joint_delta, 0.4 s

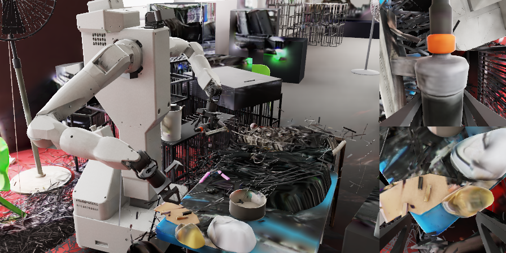R joints 37 -49 -28 107 -11 -28 59, 391 -497 642, 42 42 -81, 71 -70 1, 89. L joints 31 81 -67 -131 -3 24 59, 290 250 647, -9 -25 -96, -94 34 0, 47. Camera 889 -1653 1381, -33 88 -34, 94 35 0

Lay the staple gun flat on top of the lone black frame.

R501503497503500500498499 L481590491506533437450454
